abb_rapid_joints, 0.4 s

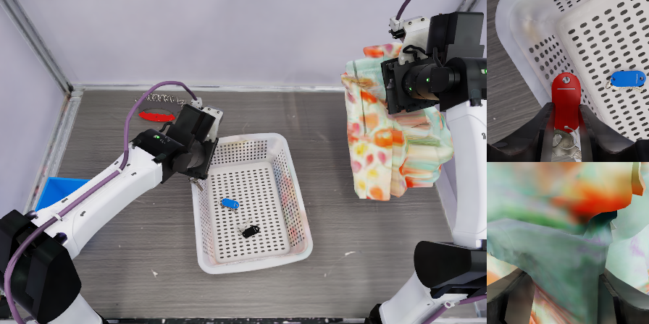R joints -1 104 127 -69 4 -17, 431 -336 328, 68 -8 -73, 15 -96 24, 44. L joints -33 102 85 -41 -9 -10, 370 93 144, 52 -15 -84, -33 -94 -3, 21. Camera -11 -2 841, 49 -1 -87, 0 -100 1
T_ROB_R: MoveAbsJ [-1.2,104.3,126.8,-69.4,4.1,-16.6], vmax, fine, tool0;
T_ROB_R: g_MoveTo 43.6;
T_ROB_L: MoveAbsJ [-32.6,102.2,84.7,-40.7,-9.0,-10.2], vmax, fine, tool0;
T_ROB_L: g_MoveTo 21.1;

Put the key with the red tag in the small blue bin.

T_ROB_R: g_MoveTo 0.0;
T_ROB_L: MoveAbsJ [-13.0,87.0,73.1,-42.9,1.3,1.3], vmax, fine, tool0;
T_ROB_L: g_MoveTo 13.9;
